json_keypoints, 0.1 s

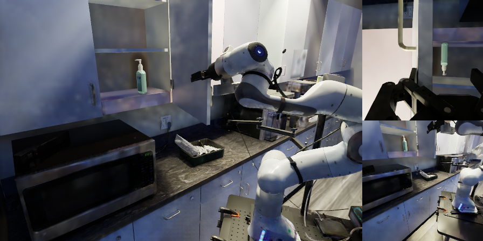R 347 -94 864, 70 -62 -36, 66 75 -3, 87. Camera 111 872 999, 30 -90 -32, -95 -32 0
{"arm": {"points": [263.4, -19.9, 907.6, 312.0, -134.6, 865.8, 382.4, -53.6, 863.0]}}

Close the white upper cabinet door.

{"arm": {"points": [329.6, 24.3, 902.8, 391.9, -83.2, 859.7, 452.6, 5.6, 860.2]}}
